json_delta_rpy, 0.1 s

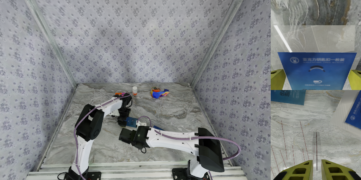R 179 -25 93, 40 -8 -91, -13 -99 3, 9. L 350 69 13, -5 -14 -99, 97 -26 -1, 75. Camera -76 25 811, 68 -3 -73, -3 -100 1

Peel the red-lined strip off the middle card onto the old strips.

{"right": {"position": {"x": -6.5, "y": 0.9, "z": -7.8}, "rotation": {"roll": 0.0, "pitch": 0.2, "yaw": 0.0}, "grip": 0.00}, "left": {"position": {"x": -0.1, "y": 0.0, "z": 1.0}, "grip": 0.69}}
